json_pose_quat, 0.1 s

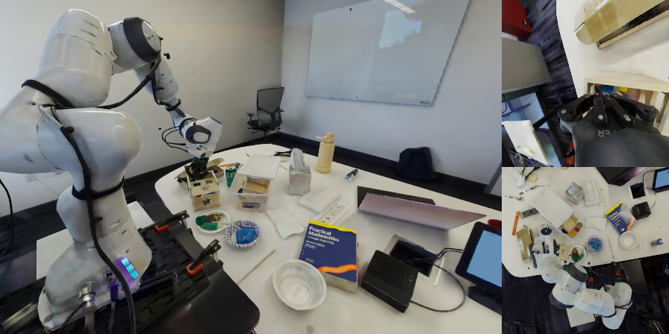R 402 377 113, -36 25 -90, 84 -33 -43, 0. Camera 0 -485 631, 62 65 -44, 72 -70 -2
{"arm": {"position": [0.402, 0.377, 0.113], "rotation": [0.209, -0.811, -0.540, 0.083], "gripper": 0.000}}

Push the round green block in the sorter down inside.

{"arm": {"position": [0.420, 0.375, 0.110], "rotation": [0.169, -0.818, -0.548, 0.048]}}
